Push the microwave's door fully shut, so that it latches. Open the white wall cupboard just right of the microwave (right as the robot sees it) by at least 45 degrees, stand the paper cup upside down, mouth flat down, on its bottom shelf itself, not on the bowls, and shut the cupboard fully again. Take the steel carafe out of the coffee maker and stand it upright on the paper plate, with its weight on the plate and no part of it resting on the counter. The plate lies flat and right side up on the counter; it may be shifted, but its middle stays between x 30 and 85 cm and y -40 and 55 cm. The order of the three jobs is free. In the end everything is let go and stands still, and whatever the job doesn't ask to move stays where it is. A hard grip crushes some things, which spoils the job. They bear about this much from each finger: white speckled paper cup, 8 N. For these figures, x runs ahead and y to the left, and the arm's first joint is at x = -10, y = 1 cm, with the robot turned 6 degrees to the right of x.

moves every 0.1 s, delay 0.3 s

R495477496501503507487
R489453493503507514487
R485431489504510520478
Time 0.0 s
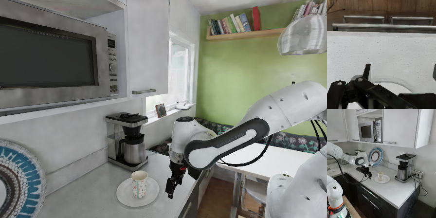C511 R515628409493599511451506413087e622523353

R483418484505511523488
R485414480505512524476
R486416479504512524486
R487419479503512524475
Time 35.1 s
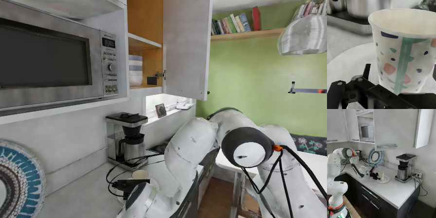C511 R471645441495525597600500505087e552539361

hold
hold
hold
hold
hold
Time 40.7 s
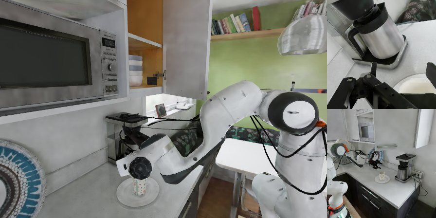C511 R470599442482537591587549497070e588522370

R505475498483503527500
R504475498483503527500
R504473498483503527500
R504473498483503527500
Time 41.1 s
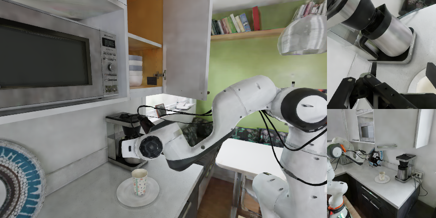C511 R471587443473542587569571487070e600521373

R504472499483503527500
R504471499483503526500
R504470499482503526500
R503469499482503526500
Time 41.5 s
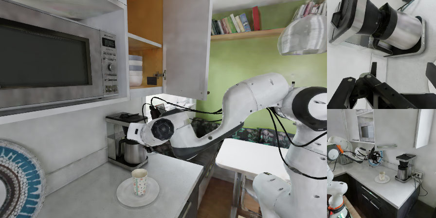C511 R471578443465544583551583478070e608521375

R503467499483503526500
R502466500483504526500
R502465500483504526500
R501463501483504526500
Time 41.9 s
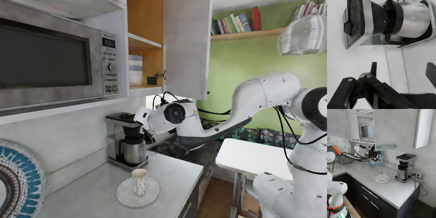C511 R473567443456544578528590465070e617522376

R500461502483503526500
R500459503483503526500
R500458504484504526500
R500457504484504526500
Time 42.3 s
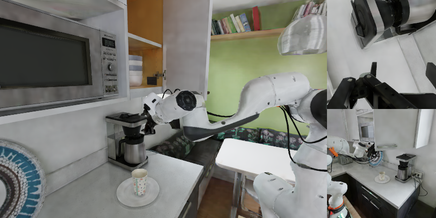C511 R475554442447542574501587451070e625524377

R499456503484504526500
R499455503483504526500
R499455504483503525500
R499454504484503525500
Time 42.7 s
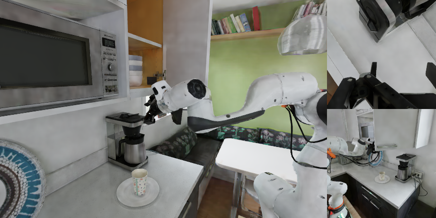C511 R476542443441537571480579442070e629525378

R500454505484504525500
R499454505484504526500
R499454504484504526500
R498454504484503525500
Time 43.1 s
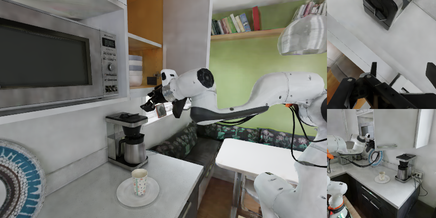C511 R478529443435531569460563433070e633526377

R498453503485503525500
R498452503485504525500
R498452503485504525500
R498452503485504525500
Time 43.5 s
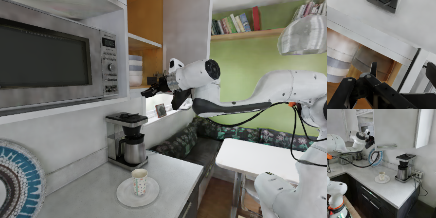C511 R480515445431524568443541428070e634527377

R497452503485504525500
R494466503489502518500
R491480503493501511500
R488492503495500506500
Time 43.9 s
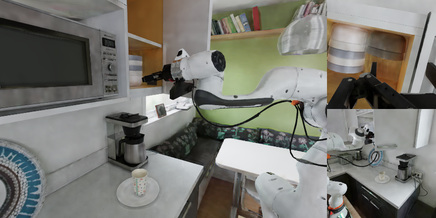C511 R483499445429514569432512427070e634526375

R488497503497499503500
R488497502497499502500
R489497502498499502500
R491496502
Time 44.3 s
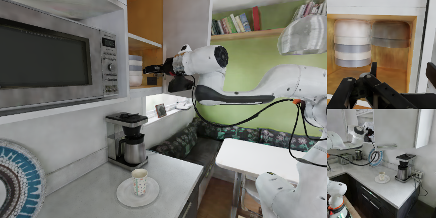C511 R483495445429512569431504428070e634526374

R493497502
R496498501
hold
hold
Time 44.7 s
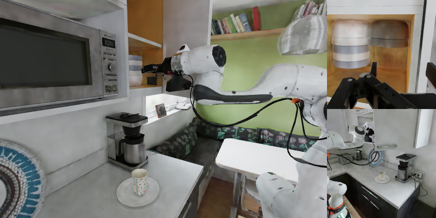C511 R481495446428512568431501427070e632525373

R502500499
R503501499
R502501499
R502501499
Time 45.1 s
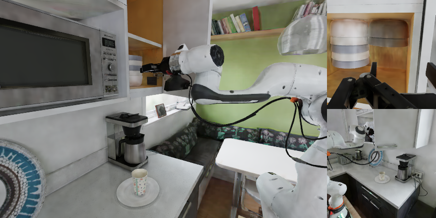C511 R480494446428512569431501428070e630525373

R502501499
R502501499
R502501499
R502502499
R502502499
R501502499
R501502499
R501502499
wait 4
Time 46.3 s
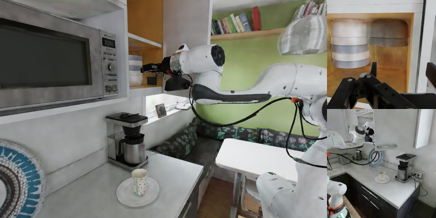C511 R480494446428512568431501427070e631525373

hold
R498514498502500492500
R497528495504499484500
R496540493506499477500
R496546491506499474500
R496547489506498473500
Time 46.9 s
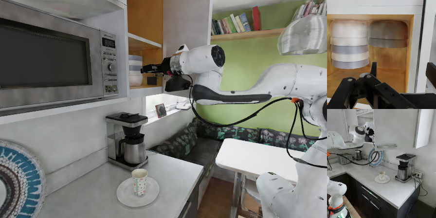C511 R480496446428513568431504427070e631525373

R497547489506498472500
R498546489506498472500
R498546489507498472500
R497546490507498472500
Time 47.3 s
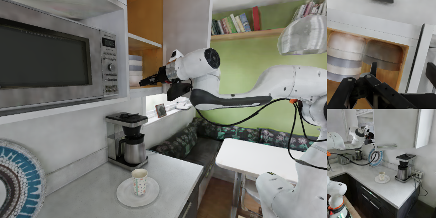C511 R479511443433528569436528428070e631525373

R495546490507498472500
R494546491506498472500
R493545491506498472500
R493545491506498472500
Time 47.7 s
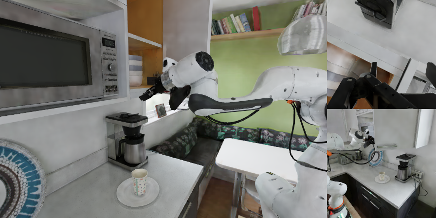C511 R479523441441538571446547430070e630525373

R493544491506498472500
R493544491507498472500
R493544491507498472500
R493543491507497472500
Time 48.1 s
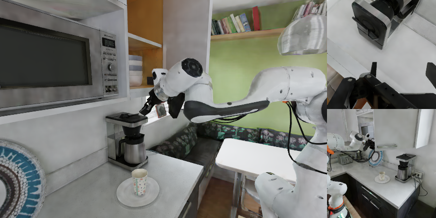C511 R478538438451548573463564433070e626523373

R493543491506497472500
R493542492506496472500
R493542492506496472500
R493542492506495473516
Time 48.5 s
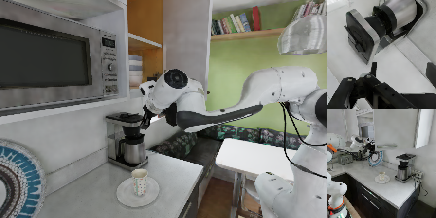C511 R477552436464555576484576437070e619522372

R493541491506495473516
R493541491506495473512
R493541490506494473500
R492541490506494473500
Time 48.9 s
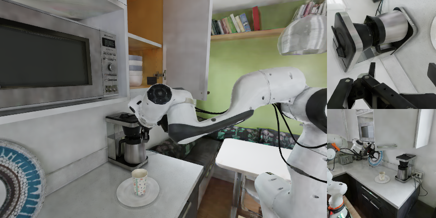C511 R475568433477558578512581443084e609521371

R492540491506493473500
R492540491505493474500
R492539492505492474500
R492538492506492474500
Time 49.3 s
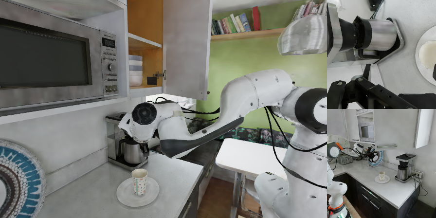C511 R474580431486558580535579449087e601520370

R492538492506492474500
R491538492507492474500
R490537492507491474500
R489536493508491474500
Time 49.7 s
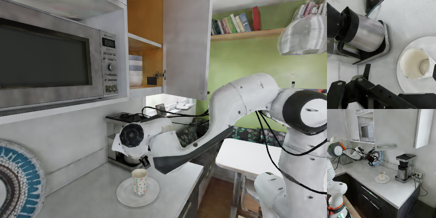C511 R474594429494558581559568456087e592521368

R487534494509491474500
R486532495511491475500
R485532495512492475500
R484532495514492476500
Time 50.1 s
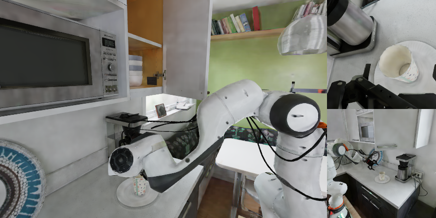C511 R474609426502556583578551464087e582523367

R483533495515492476500
R484520497512494483500
R484517498512495485500
R484513499511495486500
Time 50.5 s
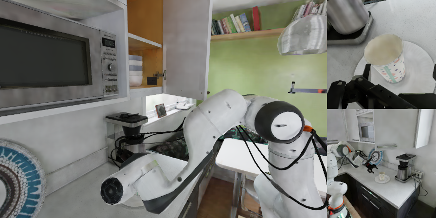C511 R473624423508546588593528476087e569528364

R485511499511495487500
R486506498510496490500
R486505498509496492500
R486503498509496493500
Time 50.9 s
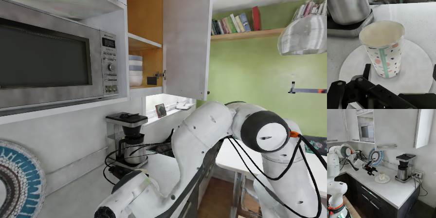C511 R473632422511538592597515482087e560533362

R486501498508496493500
R487500498508496494500
R487500498508497494500
R487499498508497495500
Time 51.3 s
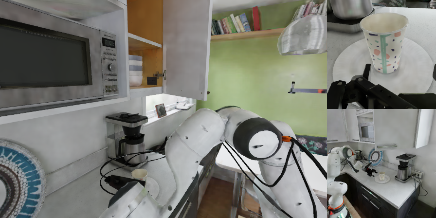C511 R472637422512534593599508485087e556536361

R487499498507497495500
R487499497507497496500
R487496498506497497500
R487493498506497499500
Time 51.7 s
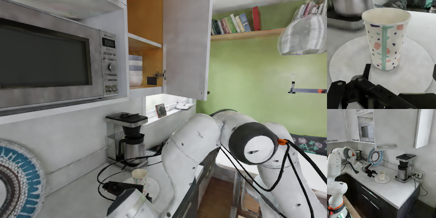C511 R472640422512530595599502487087e553539360

R487490499505498500500
R488489499505498500500
R488489499505498500500
R489490499505498500500
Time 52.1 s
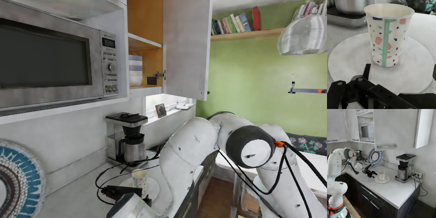C511 R472642421512528595599499488087e551541359

R491492498504499500500
R494496499
R496498500
R498500502
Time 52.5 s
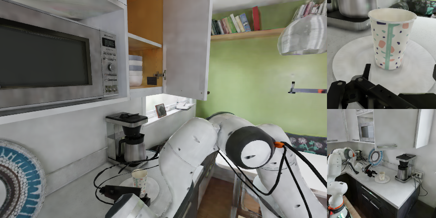C511 R470639421510525596599500489087e550541359

R500500502
R501500502
hold
hold
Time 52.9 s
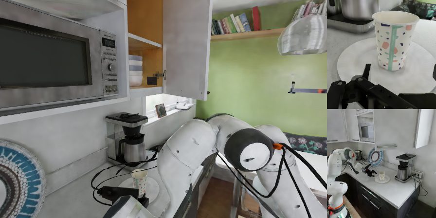C511 R468639421510524597599500489087e549542358

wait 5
R503505514
R504509528
R505513534
R505516540
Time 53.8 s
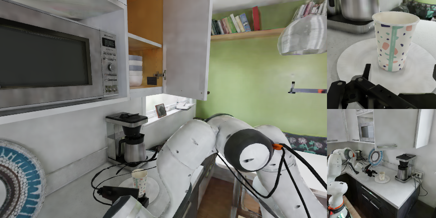C511 R469639421511524597599500489087e549542358

R505516539
R504515535
R503513526498499502500
R503511520498499502500
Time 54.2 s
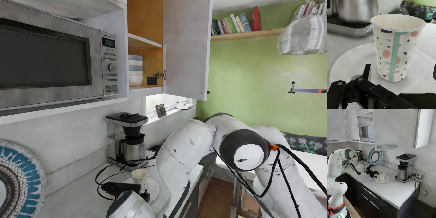C511 R470640431511522597599499489087e548543360

R502510517498499502500
R502510515498499502500
R502509514498499502500
R502509513498499502500
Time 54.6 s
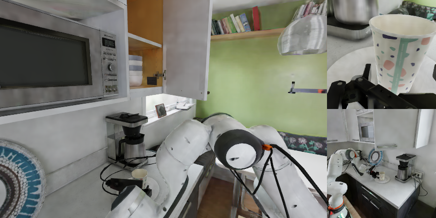C511 R471642439512522597599498488087e547543363

R502509510498499502500
R502509510498499502500
R502509510498499502500
R502508511498499502500
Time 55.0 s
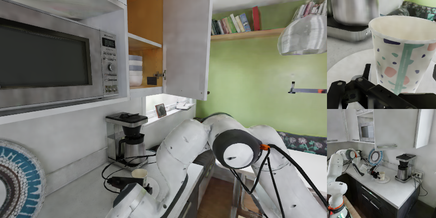C511 R471642443512522597599498489087e547543364

R502508508498499503500
R502508506498499503500
R501508503497499503500
R501508502497499503500
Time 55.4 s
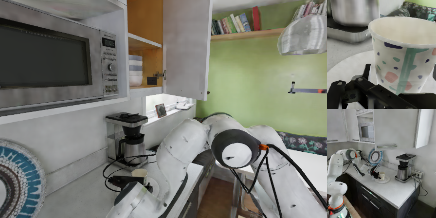C511 R471642445511522597599498489087e547544365

R502508502498499503500
R502507502498500502500
R503506502
R501504501
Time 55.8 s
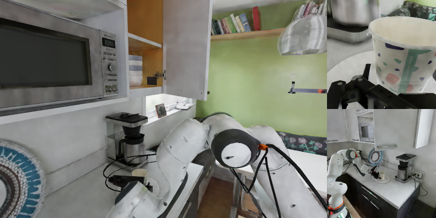C511 R471643446511523597599498490087e547544366

hold
hold
hold
hold
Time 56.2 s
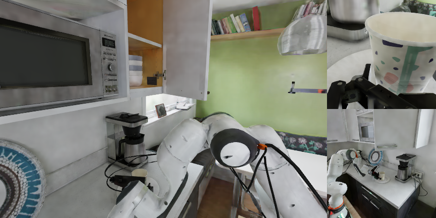C511 R472644447511524597599499489087e547544366

hold
R501498500
R501498501
R501498500
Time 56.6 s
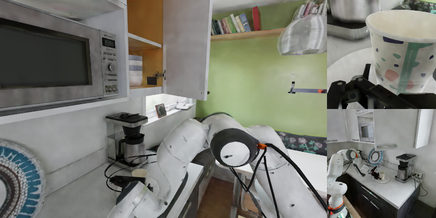C511 R471645446510524596599499490087e547544366

R501498500
R500498500
R500498500
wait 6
R500500498
R498500496
R498500497
R499499497
R499499499
hold
hold
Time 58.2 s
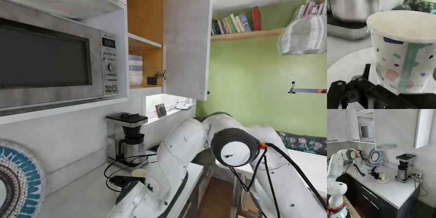C511 R471645446510525596599500490087e547543366

hold
R499499499500500500484
R499500499500500500484
R499500499500500500488
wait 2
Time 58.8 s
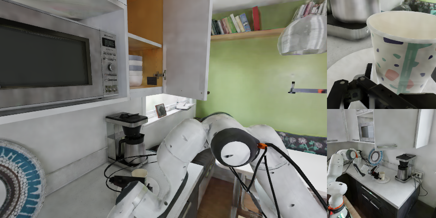C511 R471644446510524596599500490077e547543366

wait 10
R500496501
R500492501
R500482500
R501472500
R502461500
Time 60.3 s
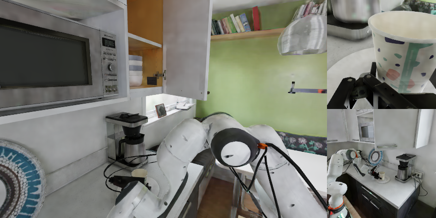C511 R471644445510524597599500490071e547543366

R503455499
R504466499
R506480499
R508494498
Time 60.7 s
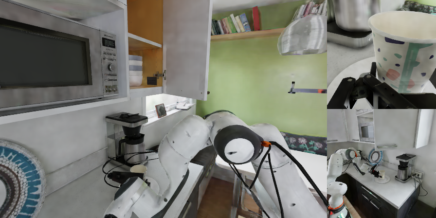C511 R469635446510523597599500490071e550541366

R509501498
R509503498
R507502499
R504499499
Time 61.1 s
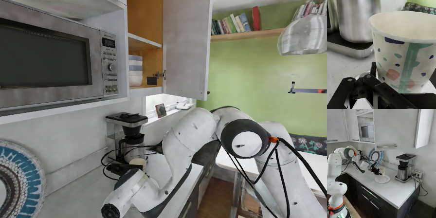C511 R469629446510523597600500490071e554538367

R502498499
R501498500
hold
hold
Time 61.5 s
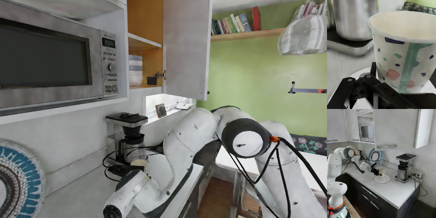C511 R471630445510524597599499490071e554537367

hold
R498502500
R498502500
R498502500
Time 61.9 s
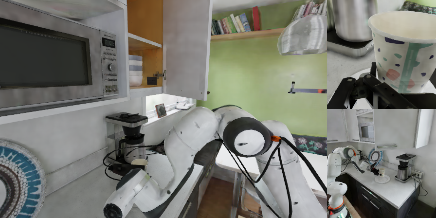C511 R471630445510524596599499490071e555537367

R498502500
R498502501
R498502501
R498502501
R498502500
R498502500
R499501500
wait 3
R499486500500500501500
R499470500500500502500
R501458500499502510500
R504450499498503516500
R508448498498504522500
R510451497497504524500
R513455496497504526500
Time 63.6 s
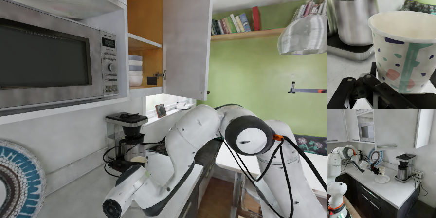C511 R470624446509525596599505489071e557535367

R514459496496504526500
R514460496496504527500
R514460496496504527500
R514460497497504527500
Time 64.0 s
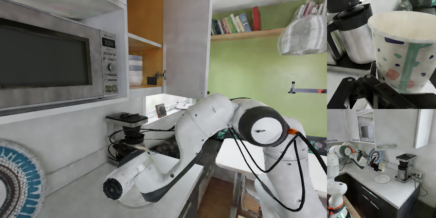C511 R470610445507528596594529484071e566530367

R514460497497504527500
R514460497496504527500
R514460497496503527500
R514460498496503527500
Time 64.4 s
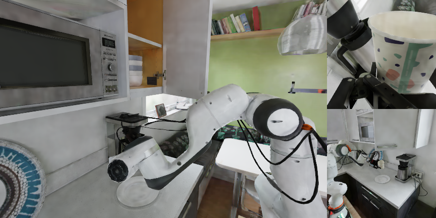C511 R471598445503532595582554479071e576525368

R514460499496503527500
R514460499496503527500
R513461499496503526500
R513461499496503526500
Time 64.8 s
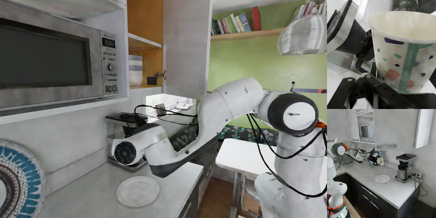C511 R473585444497535593559576473071e587522369

R513461500495503526500
R513461500495502526500
R513460500494502526500
R513460500494501526500
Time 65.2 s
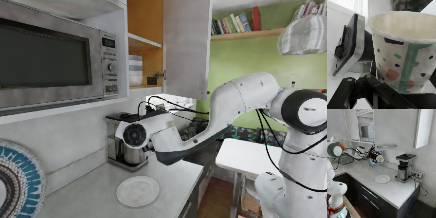C511 R474573444491537592535588468071e596521370

R513460500494501526500
R513460501494500525500
R512461501494500525500
R512461501493500525500
